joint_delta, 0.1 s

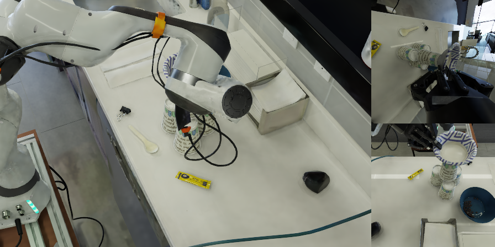R joints -23 5 -9 -109 47 90 -31, 530 -94 273, 14 76 -64, 11 63 77, 13. Camera 112 -854 1158, 29 57 -77, 90 -44 2

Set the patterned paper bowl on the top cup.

R503491503477502525476501
